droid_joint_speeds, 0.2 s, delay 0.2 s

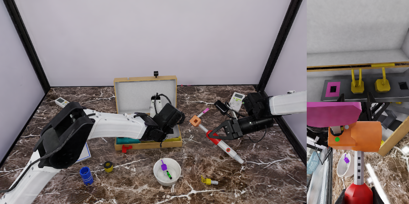R joints 10 107 61 -36 -68 -27, 312 -204 100, -5 93 -36, 60 -25 -76, 30. L joints -55 141 106 -15 -47 -39, 439 -4 49, 85 6 -53, 6 -100 -2, 30. Camera -169 -1 663, 76 0 -65, 0 -100 -1

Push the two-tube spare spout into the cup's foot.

[0.00, 0.00, 0.00, 0.00, 0.00, 0.00, 0.82, 0.03, 0.06, 0.06, 0.02, 0.02, 0.03, 0.69]
